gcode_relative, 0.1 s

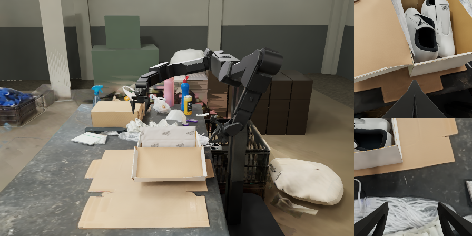R 514 46 198, 14 53 -83, 97 -25 0, 69. L 160 428 162, 70 -31 -65, -31 -94 11, 0. Camera 484 1844 811, -10 -93 -34, -99 11 0

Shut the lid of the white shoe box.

T1 G91 G1 X-0.4 Y-0.2 Z0.1 A0.0 B0.0 C0.0 S69.8
T2 G91 G1 X-2.9 Y13.3 Z-5.7 A-0.5 B-0.7 C1.1 S0.0
